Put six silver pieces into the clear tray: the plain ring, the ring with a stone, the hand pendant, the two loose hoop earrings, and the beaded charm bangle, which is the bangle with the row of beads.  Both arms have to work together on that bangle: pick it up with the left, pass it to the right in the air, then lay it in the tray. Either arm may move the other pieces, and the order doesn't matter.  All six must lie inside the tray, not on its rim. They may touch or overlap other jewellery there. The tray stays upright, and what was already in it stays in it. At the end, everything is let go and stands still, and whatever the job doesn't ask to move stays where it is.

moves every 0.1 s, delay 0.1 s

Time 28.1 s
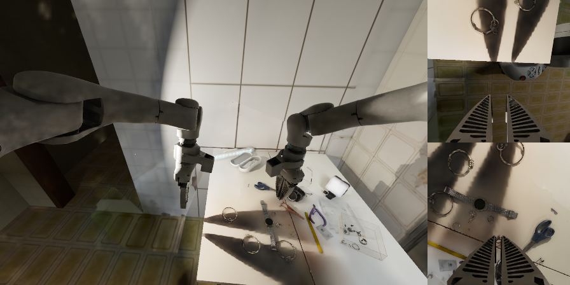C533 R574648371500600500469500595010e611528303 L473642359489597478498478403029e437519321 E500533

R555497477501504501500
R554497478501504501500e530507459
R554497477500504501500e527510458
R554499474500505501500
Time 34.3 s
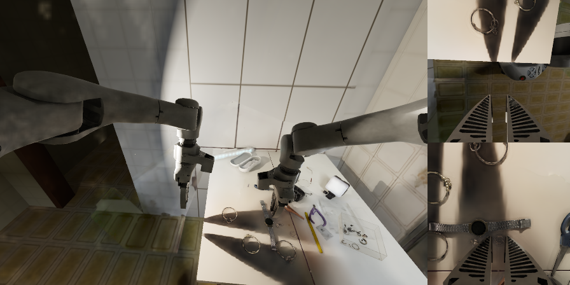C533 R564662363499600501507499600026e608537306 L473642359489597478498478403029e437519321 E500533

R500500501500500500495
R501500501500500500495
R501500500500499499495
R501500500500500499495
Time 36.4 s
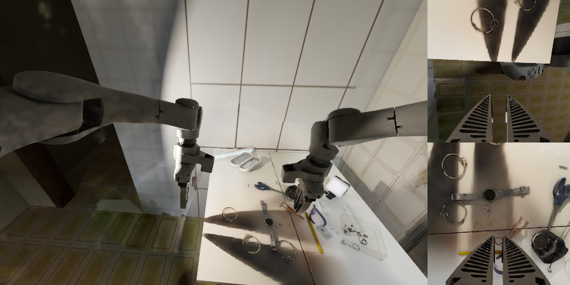C533 R582648356501600501513499599015e621528293 L473642359489597478498478403029e437519321 E500533

R557500475500505501500
R556499476500505501500
R555498479501505502500
R556498480501505501500
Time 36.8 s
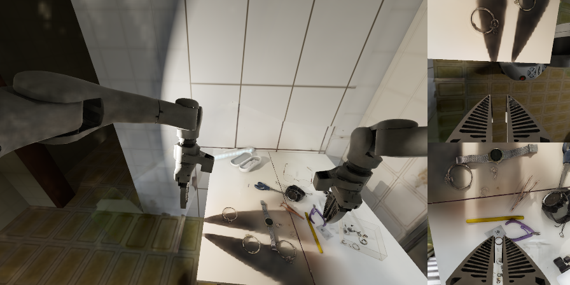C533 R609647346501600501518499598015e631532272 L473642359489597478498478403029e437519321 E500533

R556498479501505501500
R545505483501504501500
R534504497503503501500
R519511505
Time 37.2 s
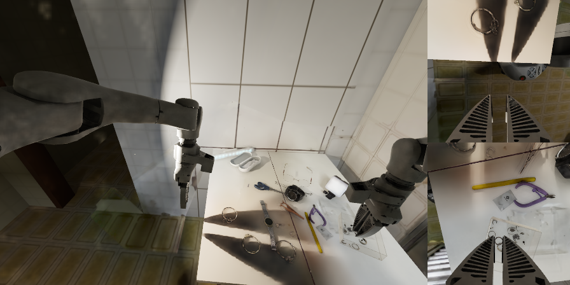C533 R628650335500600499523501597015e633537258 L473642359489597478498478403029e437519321 E500533

R506519507
R501521499
R501517495
R500508498499500501514
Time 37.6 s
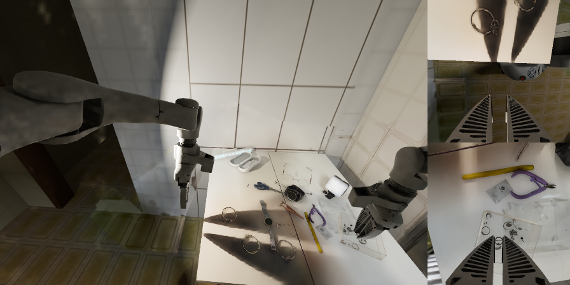C533 R633656337501600502524498597015e633535259 L473642359489597478498478403029e437519321 E500533

R499503499499500501511
R499501500500500500506
R499500501
hold
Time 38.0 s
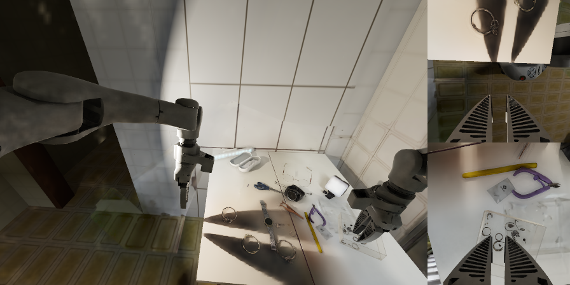C533 R633658336500600501524499597026e633535260 L473642359489597478498478403029e437519321 E500533

hold
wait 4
R498482500
R496464501
R472468509501502501494
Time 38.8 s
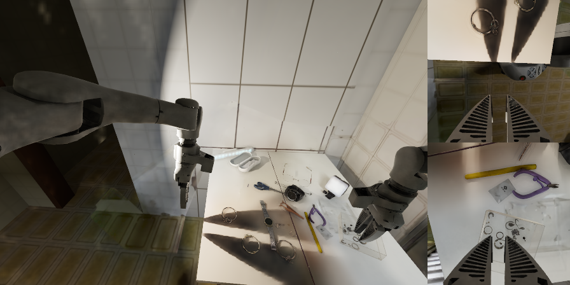C533 R633654336501600500524500597026e633534260 L473642359489597478498478403029e437519321 E500533

R450481516501504501494
R441494512500504500491
R441503506498504498495
R441506504498504499500
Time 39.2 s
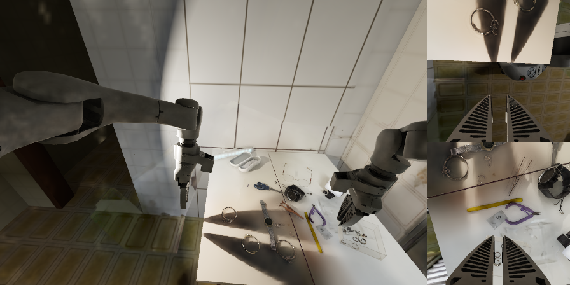C533 R613645343499600503531497595015e632530267 L473642359489597478498478403029e437519321 E500533

R441507503497503499500
R441507503497503499500
R441507504498503498500
R447513503498504498500
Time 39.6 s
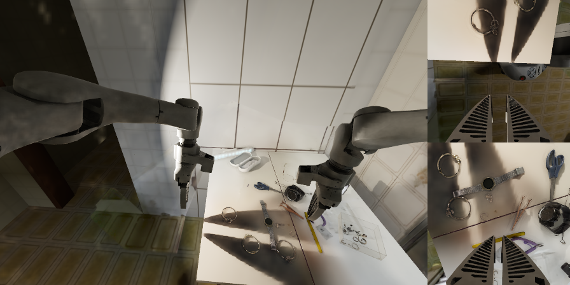C533 R587645349499600503537497593014e626528285 L473642359489597478498478403029e437519321 E500533

R452518501498503499500
R471528499
R486536497
R494524497
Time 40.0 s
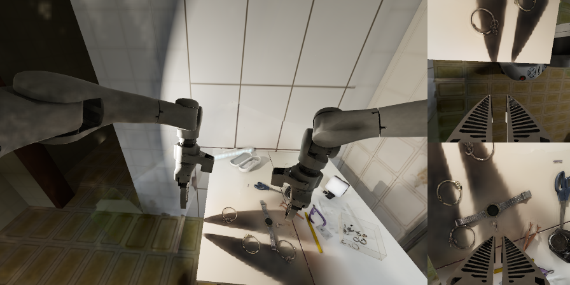C533 R571653351500600502540498591014e618532297 L473642359489597478498478403029e437519321 E500533

R496509498
R498501500
R498500500
R498500500
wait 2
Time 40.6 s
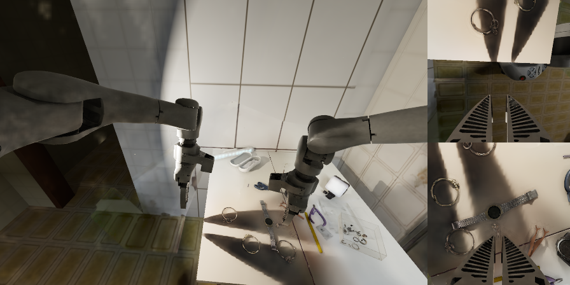C533 R571657350501600502540498591014e616535299 L473642359489597478498478403029e437519321 E500533

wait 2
R499507500
R499514500499498500500
R500514500
R503512499
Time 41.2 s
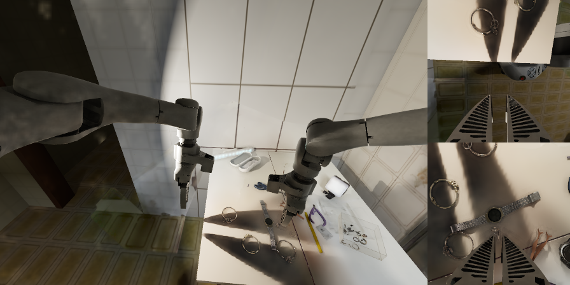C533 R569659351499600501540499592014e616536299 L473642359489597478498478403029e437519321 E500533

R504509498
R504506499
R504504500
R504503501
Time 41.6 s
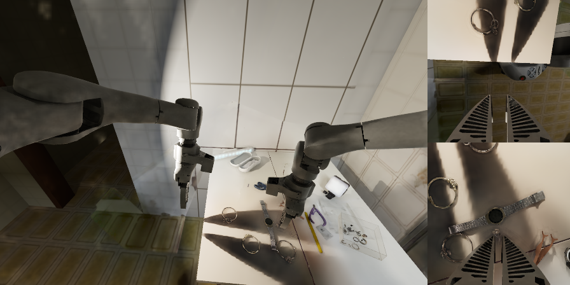C533 R569662350499600501539500592014e615538300 L473642359489597478498478403029e437519321 E500533

R504502501501500499495
R504502500501500499495
R503501498500500499495
R503501499499500499495
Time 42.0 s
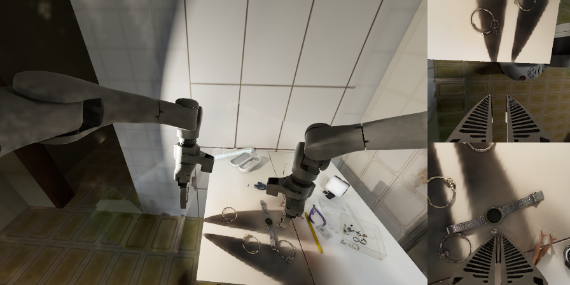C533 R569662351500600502539499592005e615538300 L473642359489597478498478403029e437519321 E500533

R502501499
hold
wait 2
R501496500500500500507
R501492500
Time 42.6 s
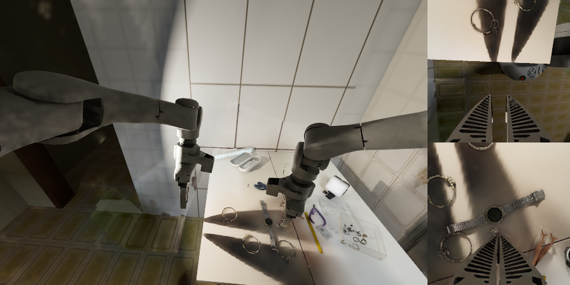C533 R570662350500600501539499592001e615538300 L473642359489597478498478403029e437519321 E500533

R499482501
R499475501
R499482501
R498492501e500491500
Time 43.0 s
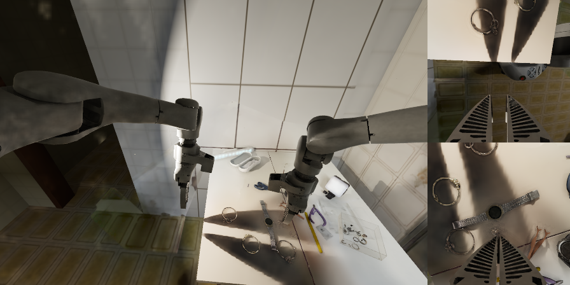C533 R570657350500600501539499592001e616535299 L473642359489597478498478403029e437519321 E500533

R498498499e499494501
R496497503
R497498502
R497498501
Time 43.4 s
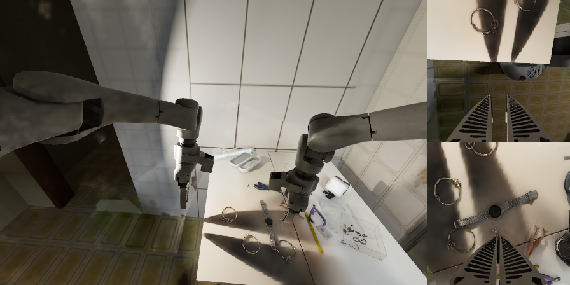C533 R571655350501600501539499592001e616533299 L473642359489597478498478403029e437519321 E500533

R497498501
R498499501
hold
hold
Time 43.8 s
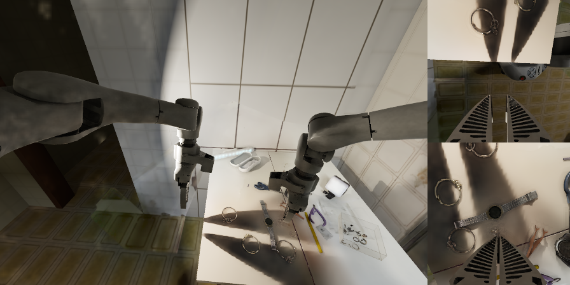C533 R570655350500600501539499592001e616532299 L473642359489597478498478403029e437519321 E500533

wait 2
R508485499500496500500
R517471498500492500500
R538476498501490500500
R553488497502489500500
R557494495501490501500
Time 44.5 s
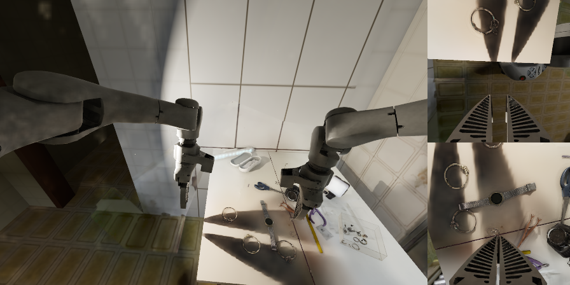C533 R582648348501600500528500596001e622527291 L473642359489597478498478403029e437519321 E500533

R555494496501490502500
R558495498502490501500e519508456
R558496497502490501500e515512459
R558499493501491501500
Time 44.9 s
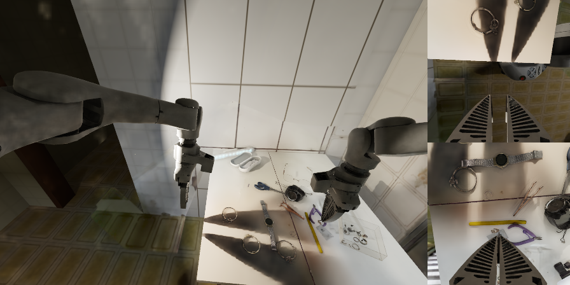C533 R606647345501600501512499599001e630527274 L473642359489597478498478403029e437519321 E500533

R559497495501491501500
R560497496501490501500
R560499494500490500500
R548507493500492500500
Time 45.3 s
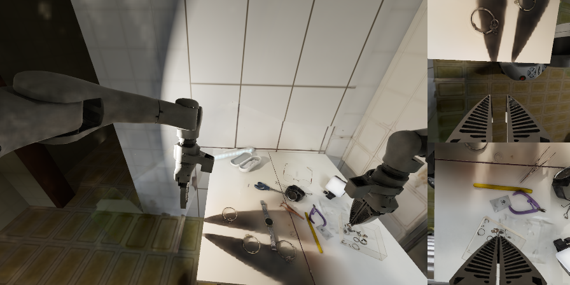C533 R630647343499600501498499600001e633531263 L473642359489597478498478403029e437519321 E500533

R538514492500494500500
R522523493499497499500
R509528496
R501523497
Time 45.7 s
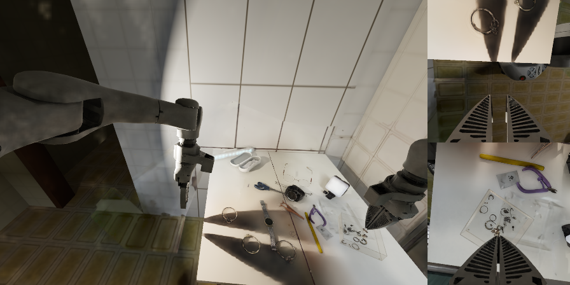C533 R643652341499600502491498600001e633533263 L473642359489597478498478403029e437519321 E500533

R501517496
R501508499500500500514
R500503499500500500511
R500501500500500500506
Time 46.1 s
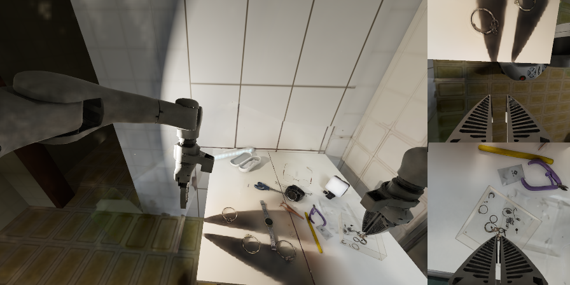C533 R643658340500600501491499600008e633533266 L473642359489597478498478403029e437519321 E500533

hold
hold
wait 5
R499484500
R498467500
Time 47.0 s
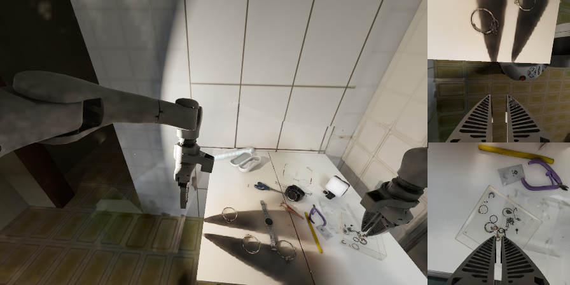C533 R643657340500600501491499600011e633533266 L473642359489597478498478403029e437519321 E500533

R479470501499495505516
R458479503497491511516
R447489501495489514509
R447498497494488514500
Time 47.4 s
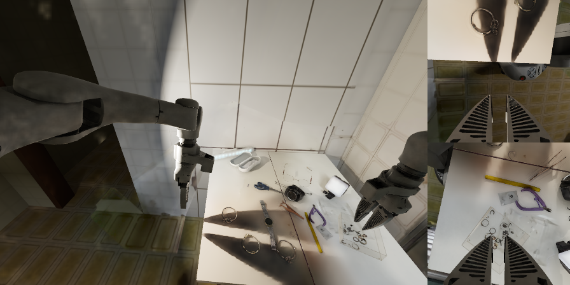C533 R631646342489599498484500599025e633531266 L473642359489597478498478403029e437519321 E500533

R446503493493487514500
R446504493493487513500
R447504493493488513500
R446504493493488514500
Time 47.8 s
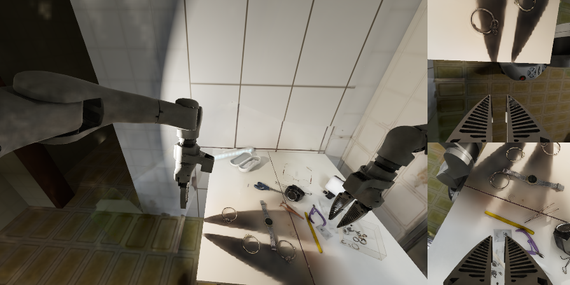C533 R607645343469594488467501595025e629532278 L473642359489597478498478403029e437519321 E500533

R447505492493487514500
R447505492493487513500
R453512492493488512500
R460518492494489511500
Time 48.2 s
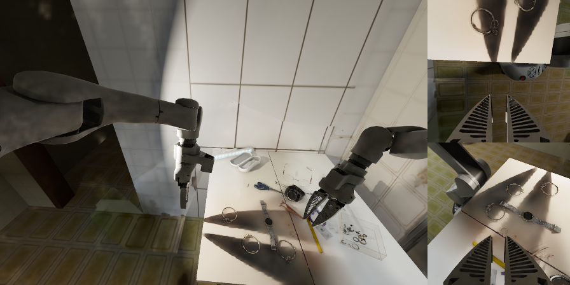C533 R584644343452584476453499588025e622540290 L473642359489597478498478403029e437519321 E500533

R477530490496493506500
R490537491497497501500
R497523493e489515506
R499509494
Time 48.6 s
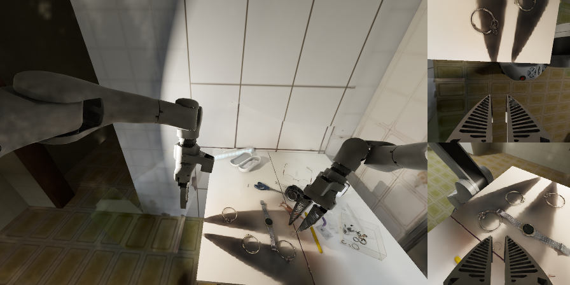C533 R575654342448579469447498585025e613554297 L473642359489597478498478403029e437519321 E500533

R501501499
hold
R503500498
R503501497
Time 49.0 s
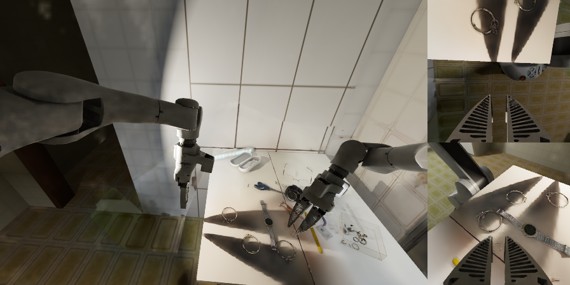C533 R575655342448579468446498584025e612555298 L473642359489597478498478403029e437519321 E500533

R502501498
R501500498
hold
hold
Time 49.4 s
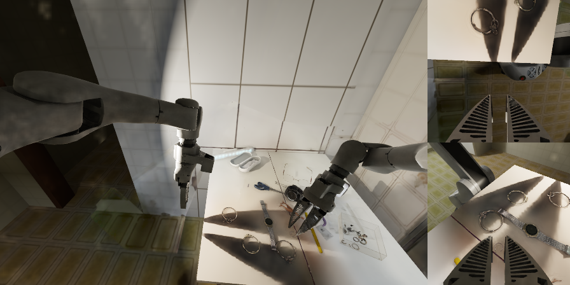C533 R575655341448579468446499584025e612555298 L473642359489597478498478403029e437519321 E500533

hold
hold
R502508500
R502515501
R500515499
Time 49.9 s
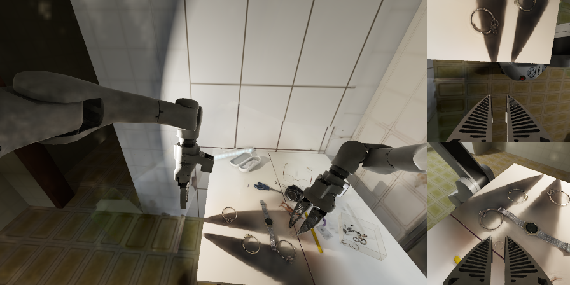C533 R576657341448580468446499584025e611556298 L473642359489597478498478403029e437519321 E500533

R500512498
R499507499
R498504499
R499502500
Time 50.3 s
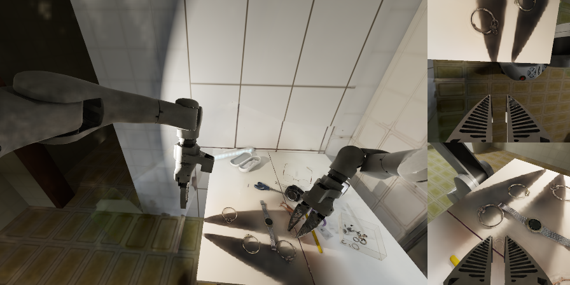C533 R576661341449580469446499584025e609559298 L473642359489597478498478403029e437519321 E500533

R499501500
hold
hold
R499501500500499501495
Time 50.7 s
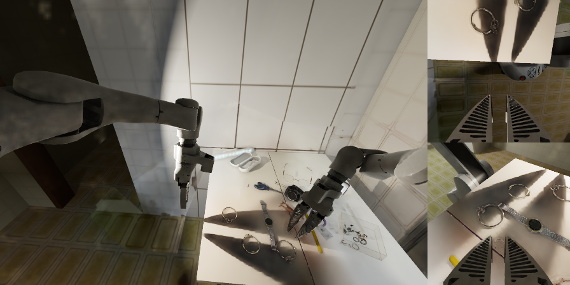C533 R576661341449580468446499584026e609559299 L473642359489597478498478403029e437518321 E500533

R499502500500499501495
R499502501499500500495
R499501502499500500495
R499501502499500501495
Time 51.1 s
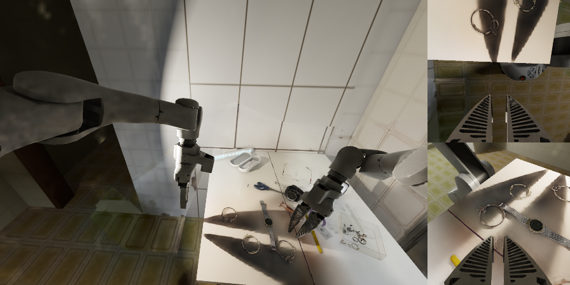C533 R576661341449580468445498584021e608559299 L473642359489597478498478403029e437518321 E500533

R499501502500500501495
R500501501499500501495
R499501501499500501495
R499500501499500501495
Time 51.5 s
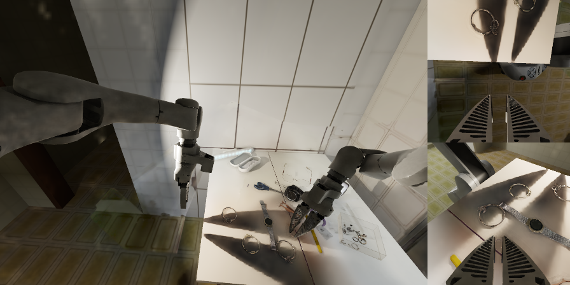C533 R576661341449580468445499584015e608559299 L473642359489597478498478403029e437518321 E500533

R499500501499500501509
hold
hold
hold
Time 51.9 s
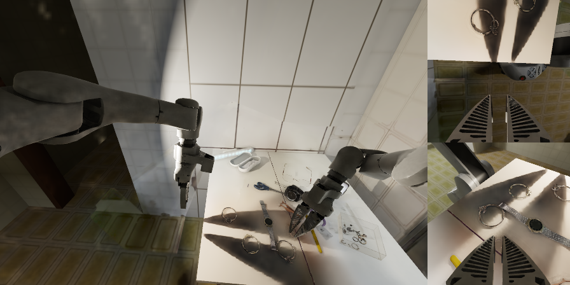C533 R576661341449580468446499584015e608559299 L473642359489597478498478403029e437518321 E500533

hold
hold
R499500500500500500514
R499500501500500500506
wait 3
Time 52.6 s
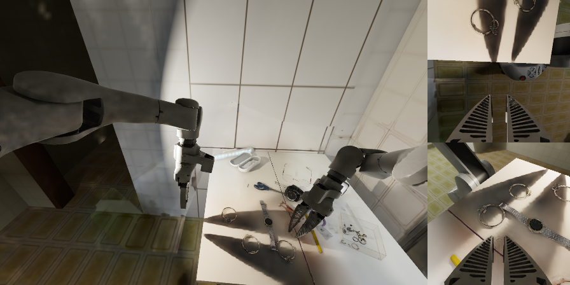C533 R576661341449580468445499584021e608559299 L473642359489597478498478403029e437518321 E500533

hold
hold
R499501500
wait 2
R502502500
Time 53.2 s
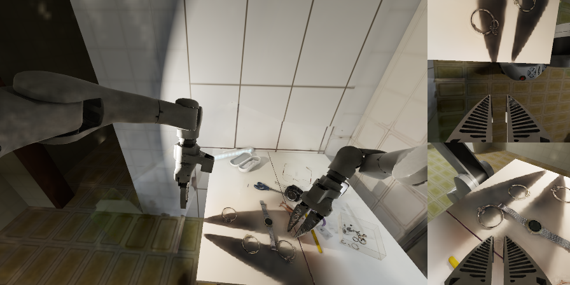C533 R575661341449580469446498584021e608559299 L473642359489597478498478403029e437518321 E500533

R502502499500500500495
R500501500500500500495
R500501500500500500495
R502501499499500500495
